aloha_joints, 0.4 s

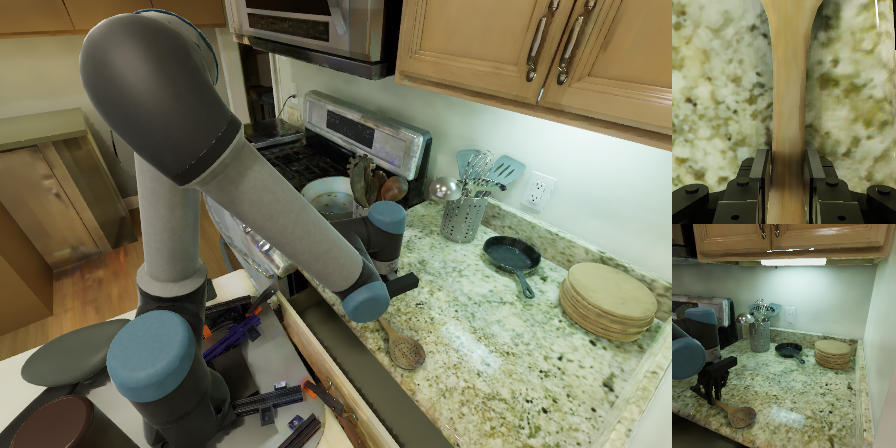R joints -201 -75 130 -145 -90 78, 452 -32 24, -1 0 -100, -99 16 1, 17. Camera 72 -381 664, 47 65 -59, 81 -59 0
[-3.514, -1.313, 2.270, -2.524, -1.570, 1.363, 0.20]

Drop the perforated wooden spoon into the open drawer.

[-3.577, -1.534, 2.317, -2.350, -1.570, 1.245, 0.00]
